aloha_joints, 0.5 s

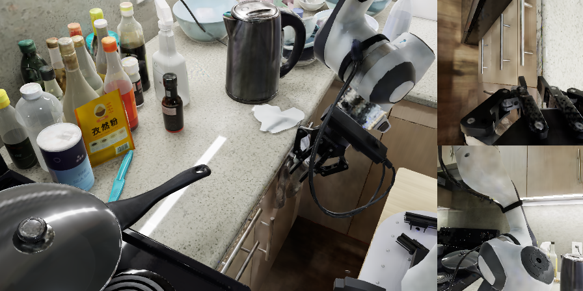R joints -16 5 -20 -160 78 142 -26, 320 -135 30, 40 42 -82, 89 3 45, 23. Camera 166 477 669, 37 -64 -68, -86 -50 0
[-0.286, 0.092, -0.350, -2.791, 1.367, 2.473, -0.454, 0.27]

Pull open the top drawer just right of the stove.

[-0.279, 0.318, -0.261, -2.817, 1.967, 2.293, -1.025, 0.26]
